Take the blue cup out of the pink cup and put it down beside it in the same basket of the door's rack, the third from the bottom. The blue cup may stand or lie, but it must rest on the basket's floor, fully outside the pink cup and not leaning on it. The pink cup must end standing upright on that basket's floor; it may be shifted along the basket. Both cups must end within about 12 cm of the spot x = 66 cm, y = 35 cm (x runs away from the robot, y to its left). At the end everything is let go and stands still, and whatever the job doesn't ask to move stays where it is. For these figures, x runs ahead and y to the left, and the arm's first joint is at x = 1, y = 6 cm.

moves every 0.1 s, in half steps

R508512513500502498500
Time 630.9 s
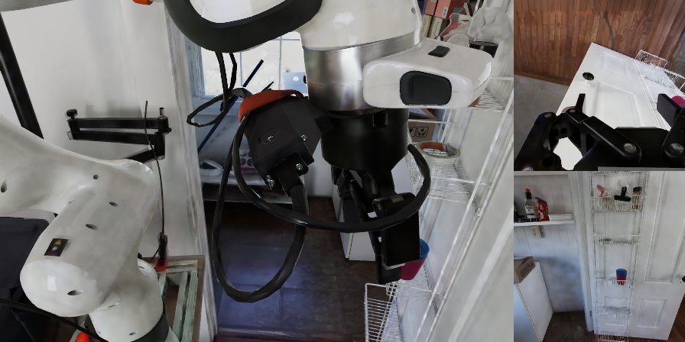C532 R531570315518598494489508599087e400514339

R514522528499502494500
R526540553498504488500
R535554572500506484500
R542568595499506480500
R546578608499508478500
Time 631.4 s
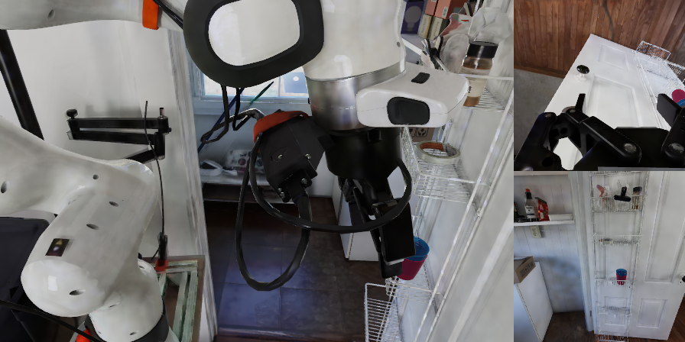C532 R537578324525596492492510599087e400513340

R550584616498508476500
R552586618500510474500
R554588615500510474500
R555588613500510476500
R557588613500510476500
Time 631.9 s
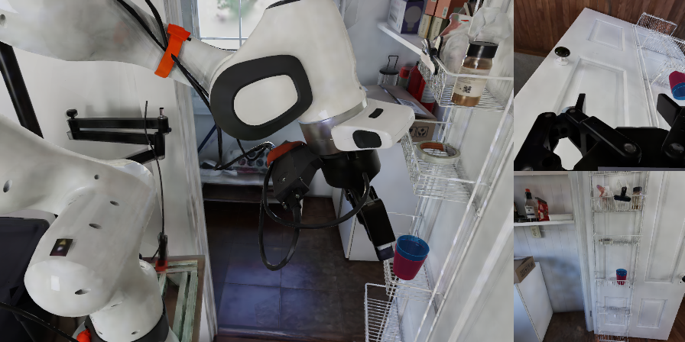C532 R547594345540591489499513599087e405511343

R560588614501510478500
R563588614501510478500
R567588607499510478500
R572588605499510478500
R574588604499510478500
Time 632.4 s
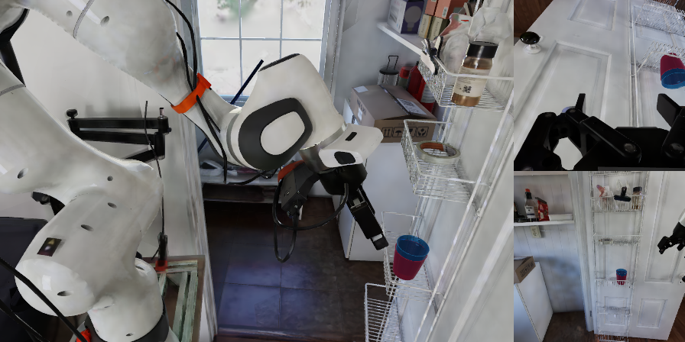C532 R557609366554583485506514599087e421505356

R577586610501510480500
R582582615501510480500
R586578619501510478500e602560667
R589580624500510476500e583588680
R592584626498510472500e566616686
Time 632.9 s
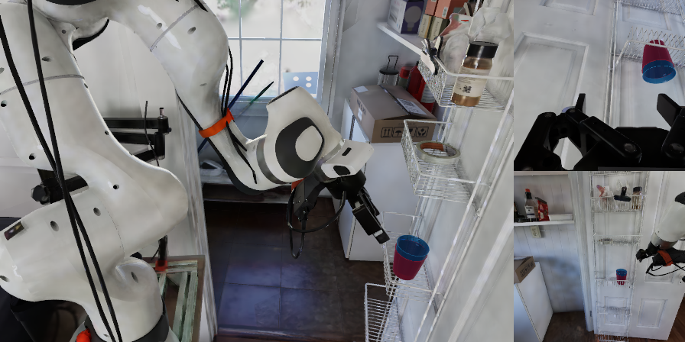C532 R569623386562577484512511599087e439510380

R595586621494510471500e548642689
R596588613489512469500
R596584603487512468500
R595574593487512468500
R592566587487510470500
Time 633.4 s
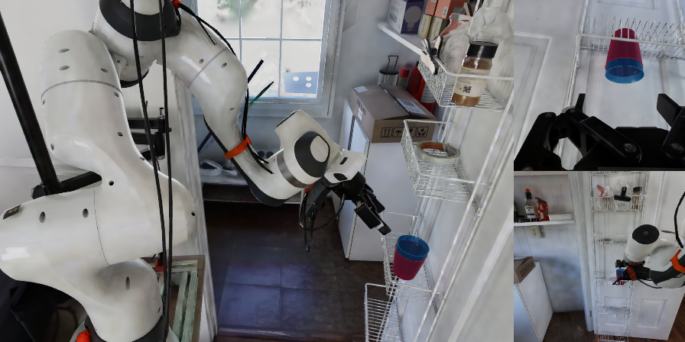C532 R582637408571568480519509598087e446531405

R583554571490510473500
R576544561491508477500
R561532543493506483500
R549524533494506487500
R535516519497504492500
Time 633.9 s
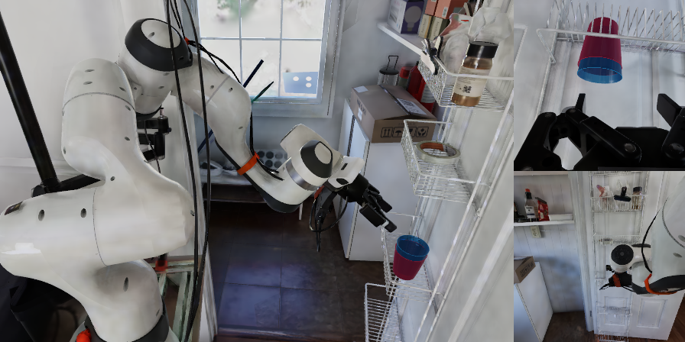C532 R591644417577559476523511597087e447548415

R524510511497504494500
R517508504
R512506502
R510506501
R510506501
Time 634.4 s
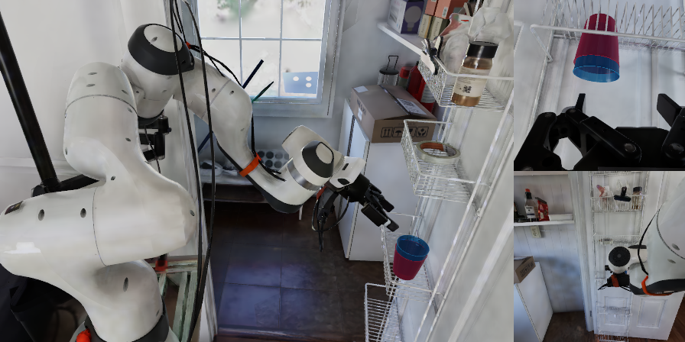C532 R593644418578558475523511597087e447551416

R510506501
R508506501
R504504501
hold
hold
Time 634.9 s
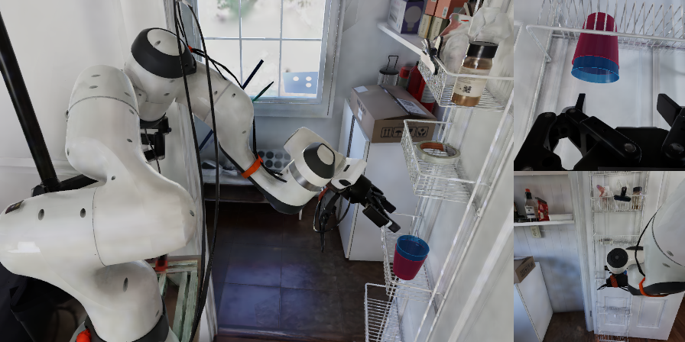C532 R594645418578557474524511596087e448553417

hold
hold
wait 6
R516504498502500502460
R532510495502500502460
R547522493502500502460
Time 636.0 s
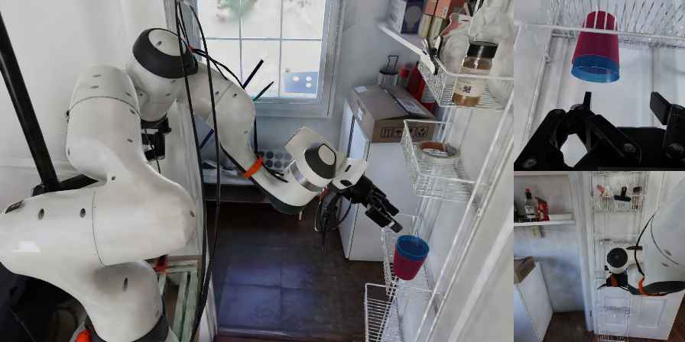C532 R595645418578557473525511596069e449553417

R558536493500500502461
R556542496500498500472
R550546499498496500482
R540542500498494498492
R533536503498494498500
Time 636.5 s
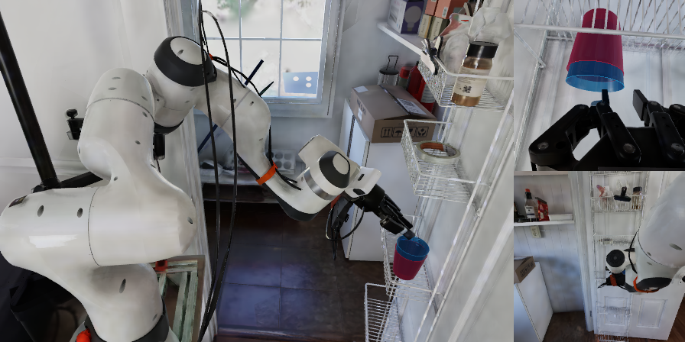C532 R602651415576558472527511596035e458556417

R527528506500494498500
R521520507500494498500
R517514508502494498464
R513510508502496498464
R511508506502496498467
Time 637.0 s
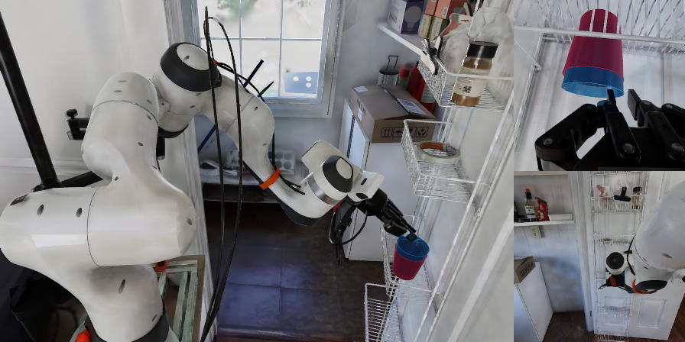C532 R604653415577558472526512596017e460559418

R511508506502496498477
R509508507502496498488
R509506505
R507506503
R504506501
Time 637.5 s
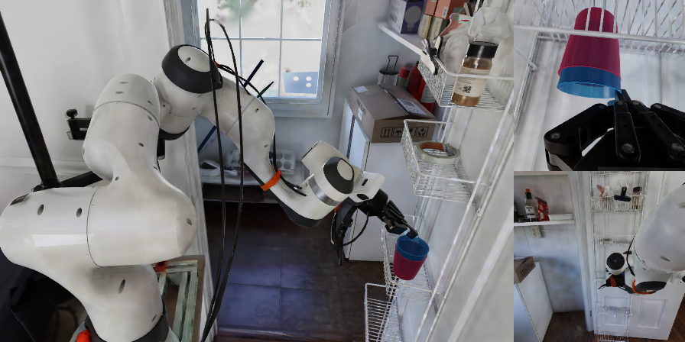C532 R605654416578557474525511596002e460560418

R502504500
R502504500
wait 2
R492492499
R484480498
R477456497
R473432498
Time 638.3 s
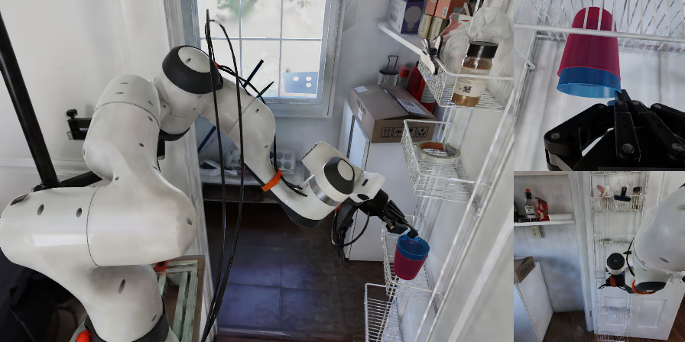C532 R606653417578557474524510596002e460560418

R475408496
R477390493
R480388491499502506498
R484394488497502509498
R482424485496502511498
